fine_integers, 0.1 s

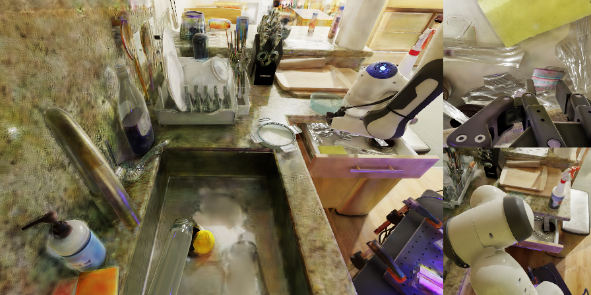R 534 -196 125, 23 -36 -90, 85 53 0, 30. Camera 255 618 665, 58 -44 -68, -59 -81 3
53371,-19594,12534,13326,23923,-2976,2981

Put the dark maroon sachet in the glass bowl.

52813,-19519,18938,12996,24329,-2859,4
